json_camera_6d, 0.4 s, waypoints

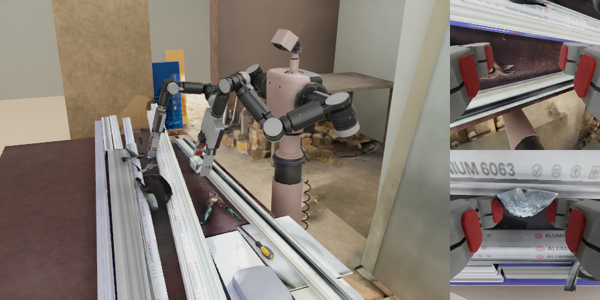R -430 17 2382, -27 92 27, 23 34 -91, 68. L -106 61 1796, -26 73 63, -25 -68 69, 106. Camera 866, 0 -94 -34
{"right": {"position": [-0.430, 0.017, 2.382], "rotation": [0.935, 0.182, 0.304, 0.231, 0.338, -0.912], "gripper": 0.068}, "left": {"position": [-0.106, 0.061, 1.796], "rotation": [-0.932, -0.024, -0.361, -0.250, -0.681, 0.688], "gripper": 0.106}}

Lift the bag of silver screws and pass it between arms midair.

{"right": {"position": [-0.431, 0.020, 2.384], "rotation": [0.936, 0.182, 0.302, 0.228, 0.339, -0.913], "gripper": 0.051}, "left": {"position": [-0.105, 0.062, 1.794], "rotation": [-0.932, -0.022, -0.362, -0.252, -0.679, 0.690], "gripper": 0.106}}
